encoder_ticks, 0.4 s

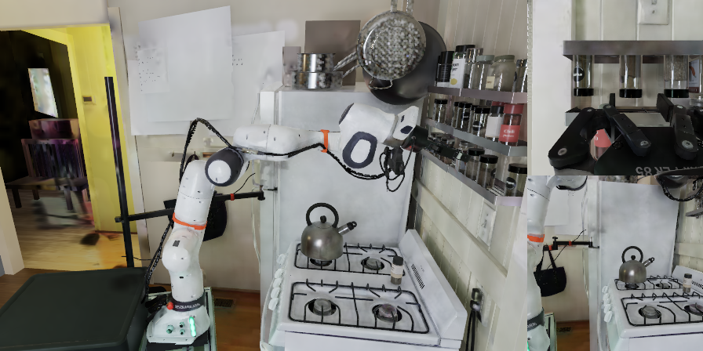R joints -10 15 -11 -78 5 165 -4, 788 -274 579, 89 -31 -32, 33 94 -1, 61. Camera 78 -1101 795, 17 94 -28, 98 -18 0
1933,2224,1927,1156,2108,3922,2004,61

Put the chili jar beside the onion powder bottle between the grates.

1894,2410,1948,1419,2126,3849,2005,61
